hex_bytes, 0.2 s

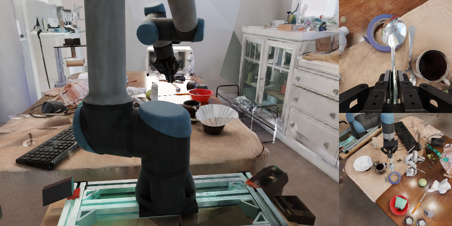R 3 251 1112, 20 95 25, 87 -5 -49, 9. Camera 440, 0 34 94, 100 0 0

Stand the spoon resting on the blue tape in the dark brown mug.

7ED92576780A548716FFF
